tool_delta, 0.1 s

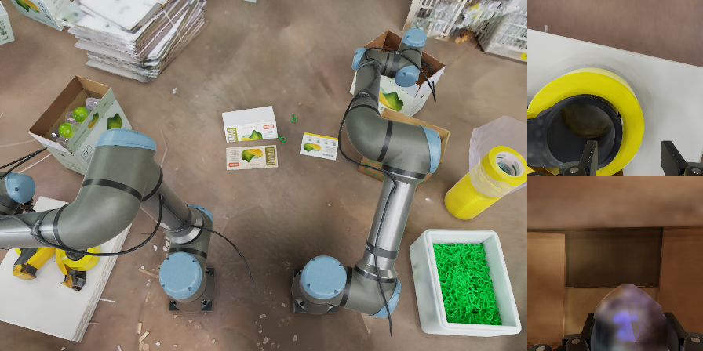R 511 1200 999, 5 100 4, 70 0 -71, 58. L -747 1107 417, 0 100 0, 2 0 100, 54. Camera 1269, -1 89 46, 100 1 0

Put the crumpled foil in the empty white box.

R497501516500498500460 L500500500500500500499
